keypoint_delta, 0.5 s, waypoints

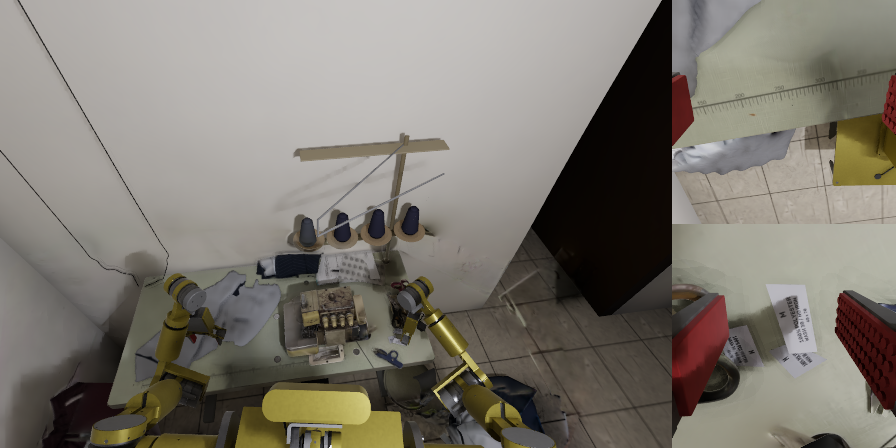R 278 1240 596, 0 100 0, -43 0 -90, 54. L -454 1129 520, -1 100 -2, 100 1 -6, 83. Camera 1294, 0 72 70, 100 0 0

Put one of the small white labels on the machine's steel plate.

R502526495486501509514501489 L500500500
